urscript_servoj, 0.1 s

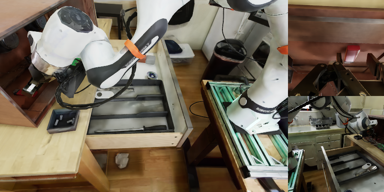R joints -7 47 10 -82 -46 169 42, 872 40 41, 69 -5 -73, 6 100 -1, 48. Camera 494 381 414, -3 -67 -74, -100 -2 6
servoj([-0.1271, 0.8194, 0.1691, -1.4380, -0.8059, 2.9562, 0.7376])
rq_move(116)

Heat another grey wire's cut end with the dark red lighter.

servoj([-0.1411, 0.8802, 0.1979, -1.3602, -0.7871, 2.9413, 0.6854])
